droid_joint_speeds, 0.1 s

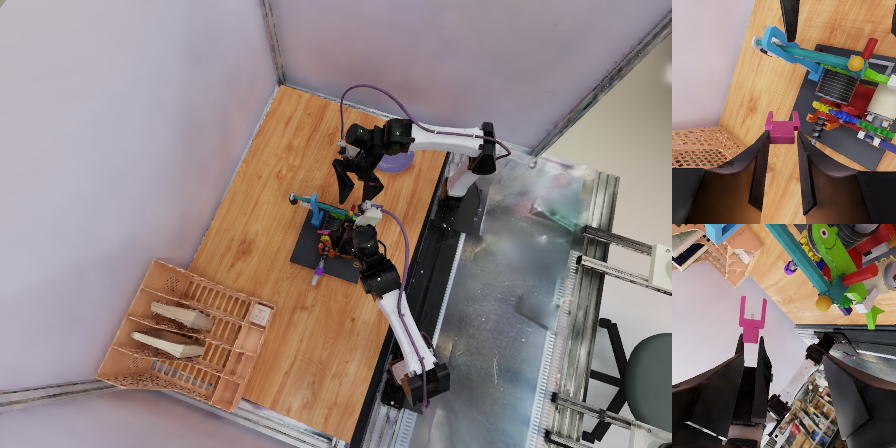R joints 14 87 87 -58 -35 74, 309 -103 271, 29 65 -70, -66 -39 -64, 83. L joints -48 85 82 -29 -6 37, 317 9 275, 63 -55 -54, -76 -35 -54, 24. Camera 214 303 1349, 10 -28 -95, -94 -34 0

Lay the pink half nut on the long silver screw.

[-0.34, -0.31, -0.53, 0.42, 0.11, -0.19, 0.00, 0.28, 0.39, 0.59, -0.65, 0.44, 0.21, 1.00]
